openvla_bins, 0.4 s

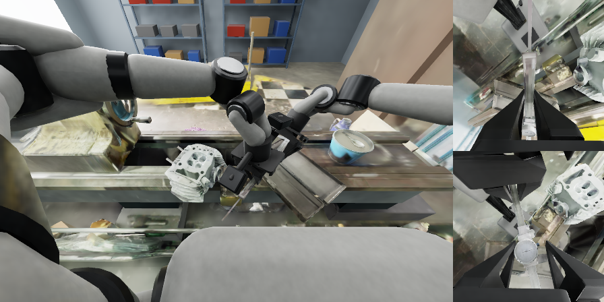R 135 10 453, -48 82 31, -61 -56 56, 55. L 76 72 396, 10 74 66, -78 -36 52, 15. Base. Camera 518, 0 -70 -72

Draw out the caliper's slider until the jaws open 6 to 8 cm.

140 110 126 126 127 128 158 128 128 128 127 128 128 0 128 128 128
